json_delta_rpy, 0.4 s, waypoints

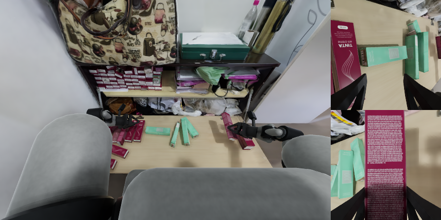R 463 -333 147, 61 48 -63, 6 -82 -56, 47. L 517 253 135, 37 -70 -61, -17 -69 70, 48. Base. Camera 65 61 719, 70 0 -72, 0 -100 0

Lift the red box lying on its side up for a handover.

{"right": {"position": {"x": -2.4, "y": -39.1, "z": -11.9}, "rotation": {"roll": -18.7, "pitch": 5.1, "yaw": -1.6}, "grip": 0.46}, "left": {"position": {"x": 7.5, "y": 95.0, "z": -8.9}, "rotation": {"roll": 25.4, "pitch": 0.8, "yaw": 2.8}}, "base": {"forward": -0.1, "left": 0.0, "turn_left": 0.0}}
